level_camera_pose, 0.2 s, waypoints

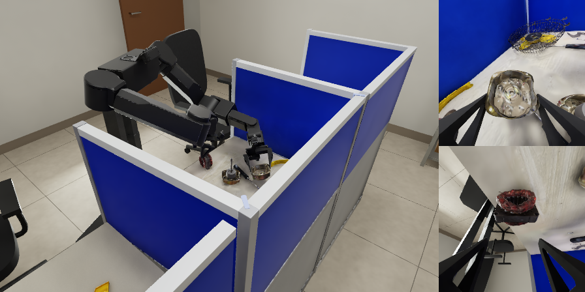R -97 812 1146, -31 94 -15, 45 1 -89, 89. L 180 822 1033, 7 39 -92, -97 23 3, 83. Camera 912, 0 56 83, 100 0 0
R476703537469594485545501411089 L545706508507539408403523503083

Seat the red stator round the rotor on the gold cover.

R477703537469594485546501411090 L545706508507539408403523503065
